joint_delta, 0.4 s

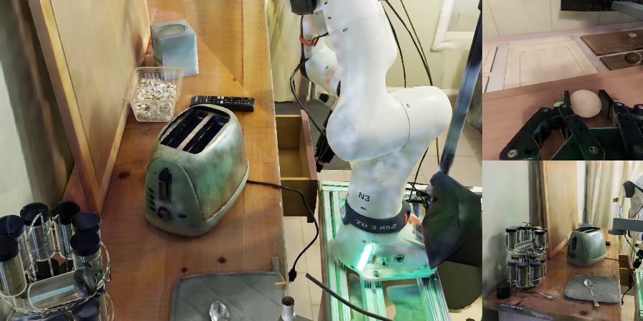R joints -58 44 -26 -125 62 133 -137, 90 -436 -184, 36 24 -90, -8 97 23, 43. Camera 213 959 874, 6 -80 -60, -100 -7 0

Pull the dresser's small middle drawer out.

R505498496500495500506460
